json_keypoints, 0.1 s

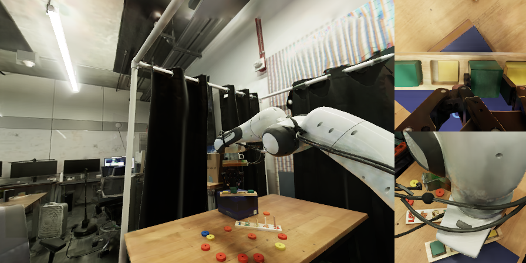R 771 -105 165, 6 -3 -100, 54 84 0, 36. Camera -62 505 381, 90 -42 14, -41 -91 -5
{"arm": {"points": [763.4, -100.8, 284.2, 755.3, -128.6, 164.4, 786.0, -81.2, 164.6]}}

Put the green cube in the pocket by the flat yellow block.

{"arm": {"points": [763.3, -100.8, 283.8, 763.8, -115.4, 164.0, 777.4, -94.5, 164.1]}}
